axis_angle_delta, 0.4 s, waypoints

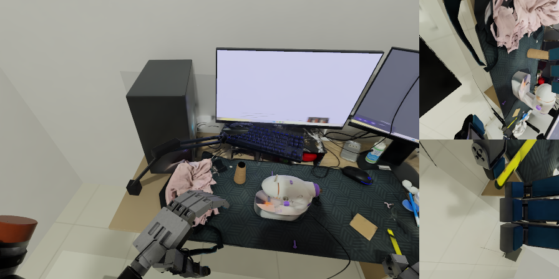R 306 -618 -2, -1 -22 -97, 20 96 -22, 0, tips -99 -70 133, -87 -92 122, -49 -85 87, -26 -102 84. L 344 23 155, 0 -42 -91, 99 -10 5, 145, tips -105 36 147, -158 206 126, -127 222 126, -95 235 127. Base. Camera 128 1 743, 75 1 -66, 0 -100 -1

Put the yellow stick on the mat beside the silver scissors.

right position: 0.1 0.1 1.0; rotation: -0.44 0.90 -0.03 0.1; thumb: 0.0 0.0 0.0; index: 0.0 0.0 0.0; ring: 0.0 0.0 0.1
left position: 0.0 0.0 0.0; gripper: 14.4; thumb: 0.0 0.0 0.0; middle: 0.0 0.0 0.0; ring: 0.0 0.0 0.0
base: 0.0 0.0 0.0
